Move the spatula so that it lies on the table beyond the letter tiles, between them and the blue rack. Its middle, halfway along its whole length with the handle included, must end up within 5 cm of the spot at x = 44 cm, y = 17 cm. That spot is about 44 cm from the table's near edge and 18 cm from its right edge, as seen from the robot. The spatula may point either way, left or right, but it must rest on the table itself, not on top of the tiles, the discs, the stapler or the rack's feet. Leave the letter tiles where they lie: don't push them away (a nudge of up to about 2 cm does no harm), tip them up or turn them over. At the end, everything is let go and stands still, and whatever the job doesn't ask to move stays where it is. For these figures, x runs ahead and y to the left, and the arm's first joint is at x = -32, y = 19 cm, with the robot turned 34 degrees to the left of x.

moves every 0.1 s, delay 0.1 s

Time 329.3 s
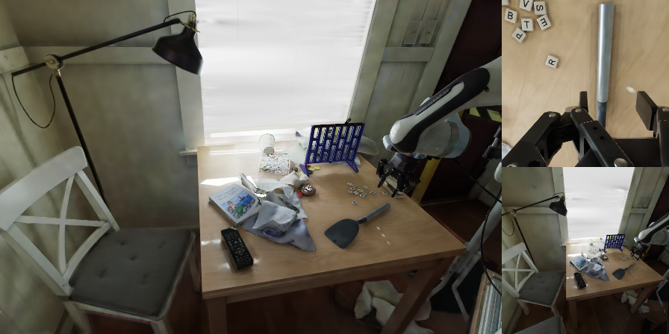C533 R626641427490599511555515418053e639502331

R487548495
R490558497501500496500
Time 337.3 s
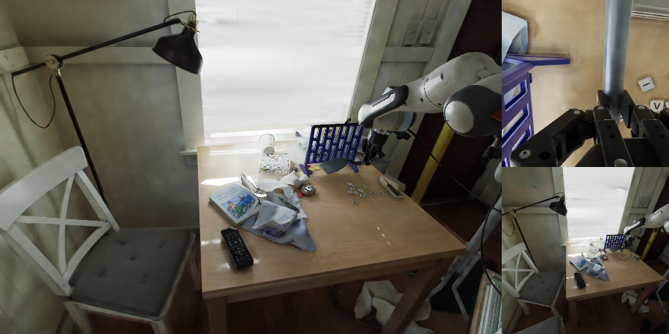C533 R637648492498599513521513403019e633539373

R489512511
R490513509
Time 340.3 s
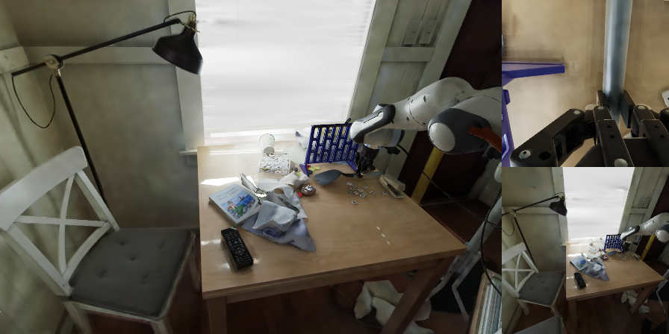C533 R634668494497599510518511402019e633552379

R499508514504498499490
R499507513503498499490
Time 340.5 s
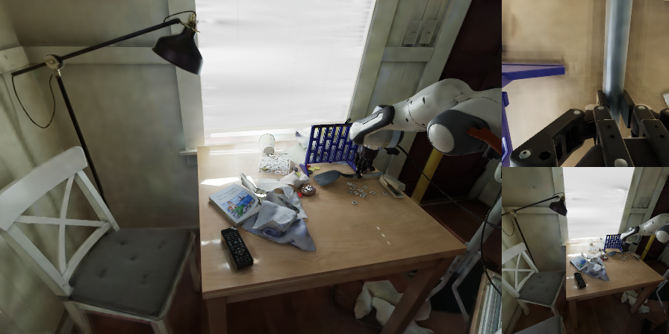C533 R634668494497599511518511402019e633553379

R500506513503498499490
R500506512503499499490
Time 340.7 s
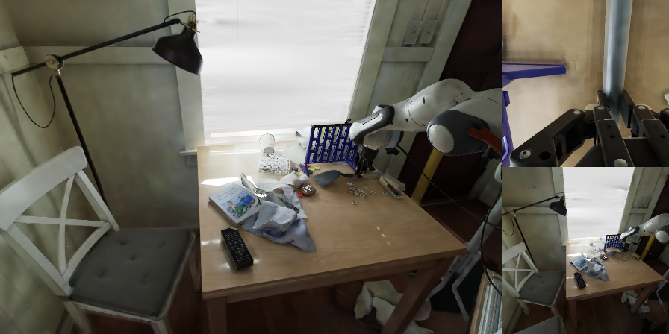C533 R634668495497599511519511402019e633553380

R501506511503499500490
R501505508
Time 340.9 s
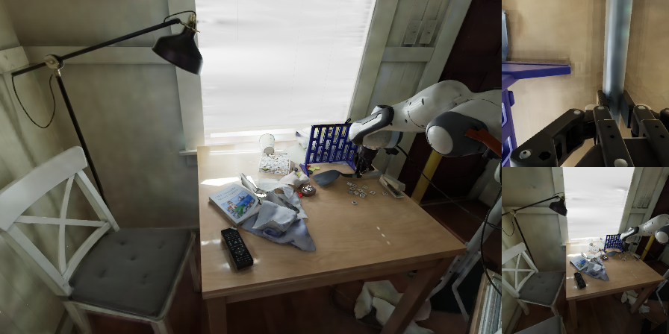C533 R634669496497599512519513403019e633554380

R501503504
R500501502
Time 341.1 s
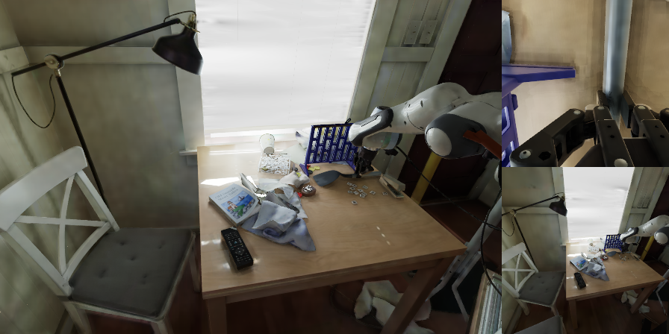C533 R634670497498599513519514403019e633556380

hold
R498498499
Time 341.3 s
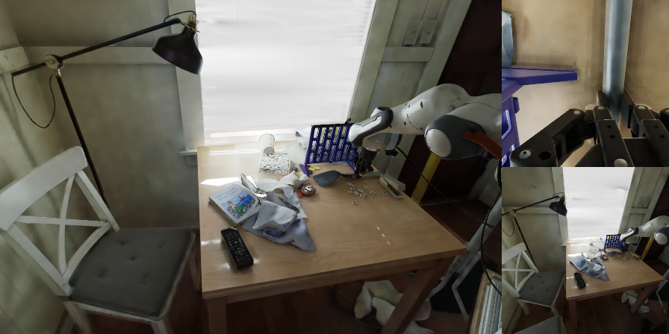C533 R634670498497599514520514403019e633556381

R499499499
R499499498
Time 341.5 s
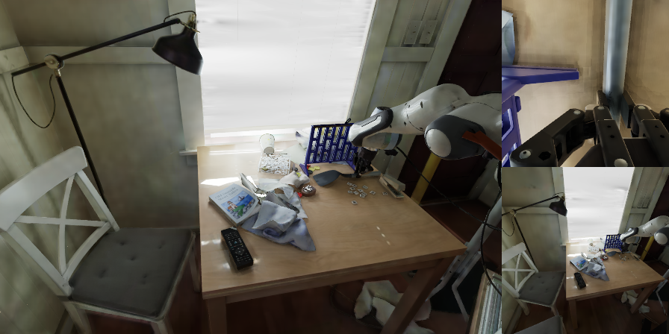C533 R634670498497599514520514403019e633556381

R500499498
R500499498
R500499498
R500499498
R500499498
R500499498500500500525
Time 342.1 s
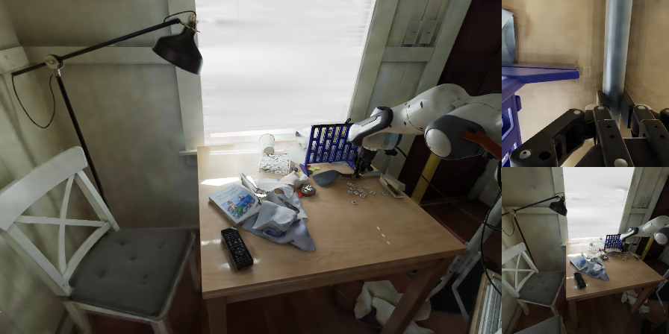C533 R634670498497599514519514403019e633556381

R500498498500500500525
R500497498500500500525
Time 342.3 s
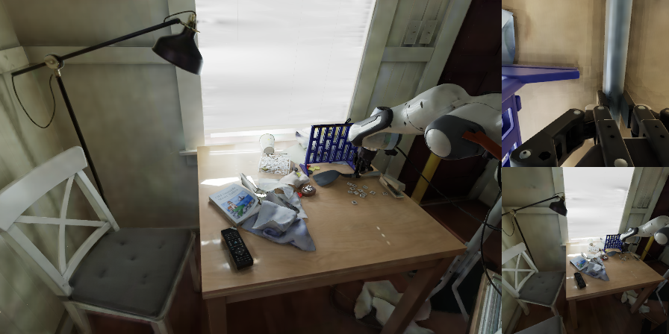C533 R634670498497599514520514403027e633556381

R500496498500500499517
R500492498500500499508
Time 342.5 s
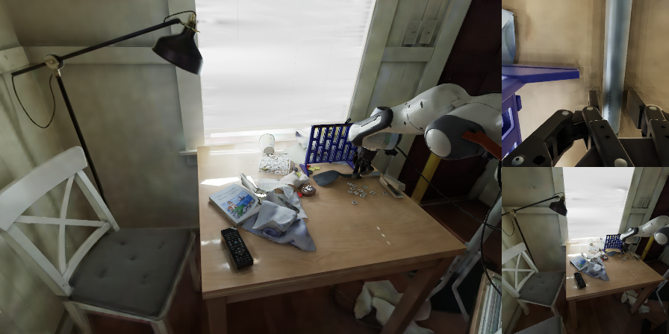C533 R634669498497599514520514403044e633556381

R500487497
R501474496
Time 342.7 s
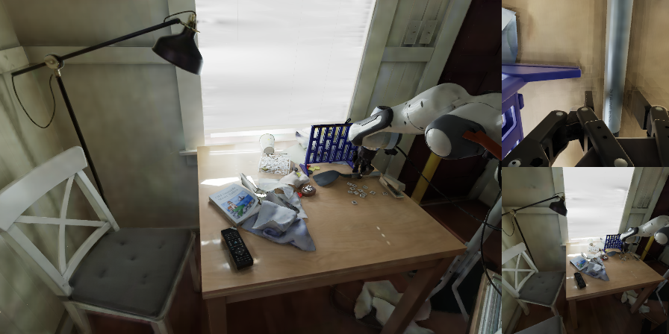C533 R633668499497599514520515403044e633555380

R502463494
R504448488
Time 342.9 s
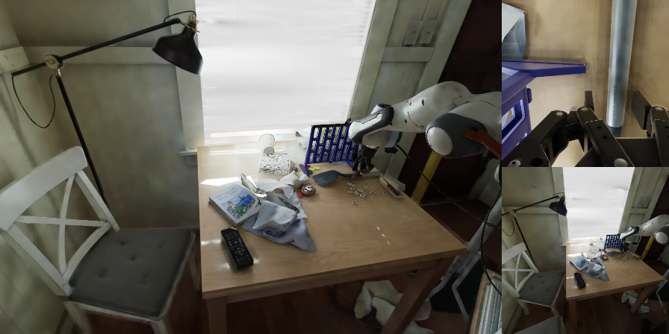C533 R633665500496599516519517403044e633553380

R506438482497500499500
R507438477496500498500
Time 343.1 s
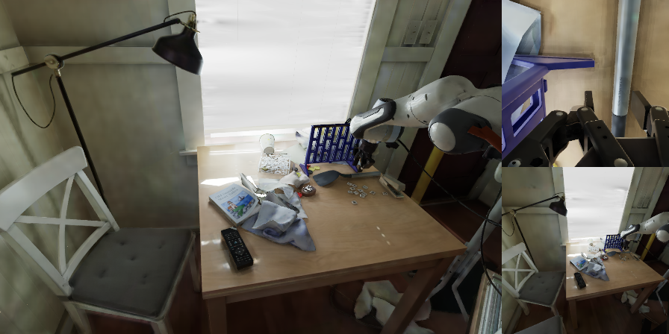C533 R633656501496598517519518404044e633549378

R508442473496500498500
R508457473495500498500
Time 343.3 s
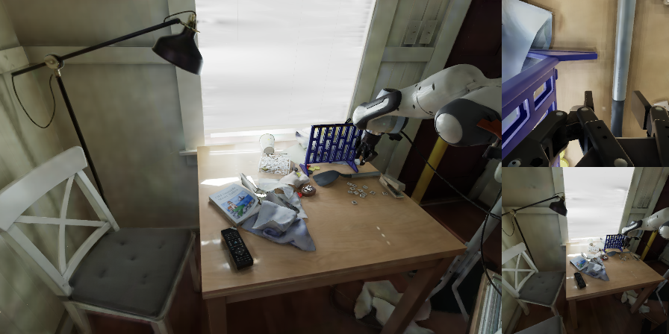C533 R633647500495598517519518404044e633543376

R507471474495500497500
R507486478496500497500
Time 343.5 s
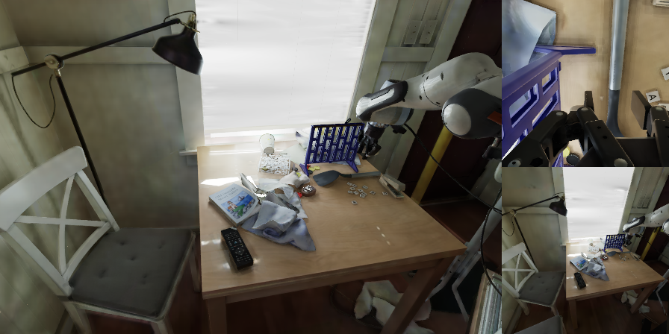C533 R633640498494598517519517403044e634539374

R507496482496500497500
R507501485496500497500
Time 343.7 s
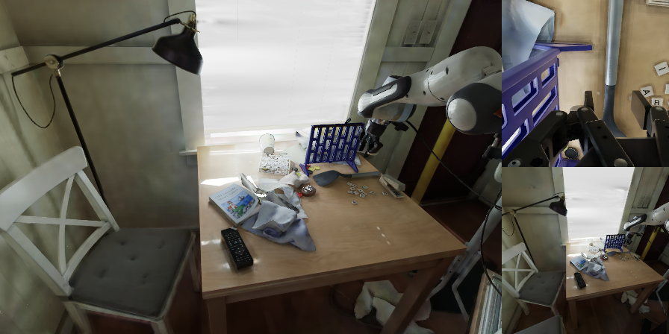C533 R633639497494598516519517403044e634537373

R508502488497500496500
R507500489497500496500
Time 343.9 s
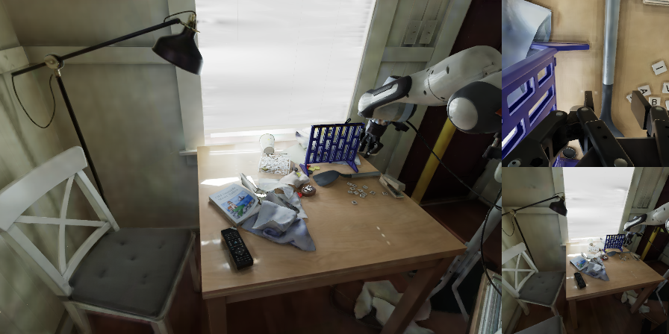C533 R633640496494599516519517403044e634537372

R507499490497500497500
R505498491498500498500
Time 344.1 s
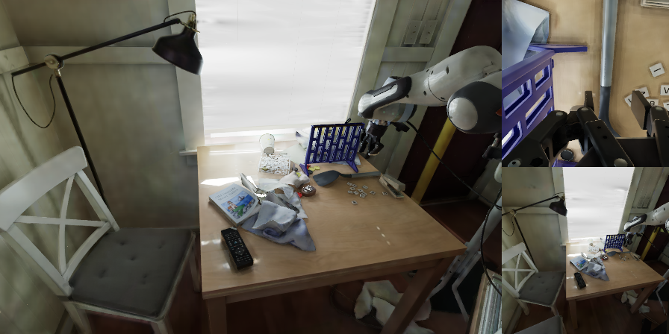C533 R634640495496599515520515403044e633537372

R503498494
R502498496
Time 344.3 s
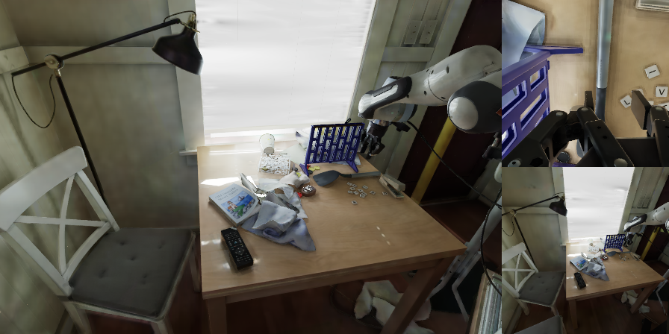C533 R635640494497599514521514403044e633536372

R500499498
hold
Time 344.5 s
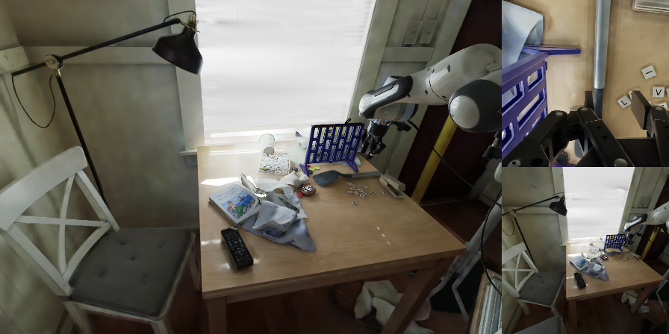C533 R635639493497599514521514403044e633535371

hold
hold
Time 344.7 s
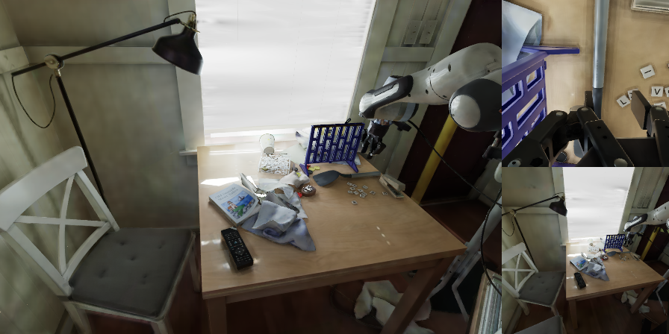C533 R635639493497599514521514403044e633535371

hold
hold
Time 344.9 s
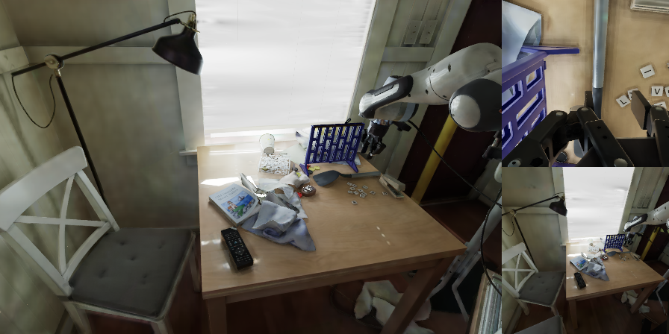C533 R635639493497599514520514403044e633535371

hold
hold
